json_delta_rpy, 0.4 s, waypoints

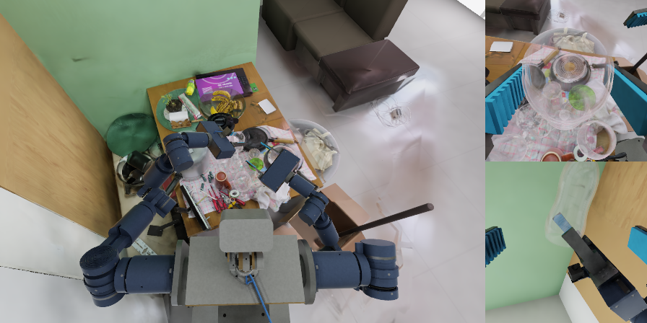R 451 -63 407, 66 75 1, -71 64 -29, 92. L 510 10 426, 42 -69 -59, -85 -52 1, 56. Camera -85 18 1288, 49 -3 -87, -2 -100 2

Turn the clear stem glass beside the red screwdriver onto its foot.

{"right": {"position": {"x": -10.3, "y": 2.6, "z": -23.5}, "rotation": {"roll": -19.5, "pitch": -19.9, "yaw": 4.4}}, "left": {"position": {"x": 7.7, "y": 11.2, "z": -59.1}, "rotation": {"roll": -0.6, "pitch": 0.5, "yaw": 0.0}, "grip": 0.17}}
